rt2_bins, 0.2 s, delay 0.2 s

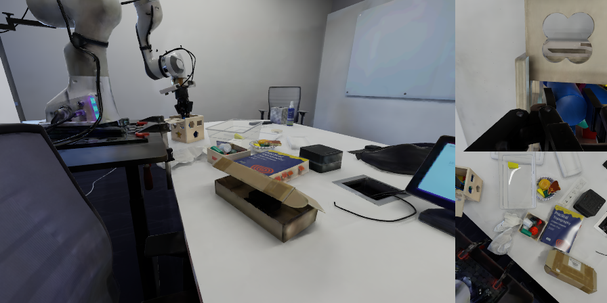R 364 355 132, 6 -21 -97, -48 85 -22, 29. Camera 143 -812 315, 36 88 -31, 93 -38 0

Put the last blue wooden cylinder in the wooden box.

0 128 128 125 128 128 128 255
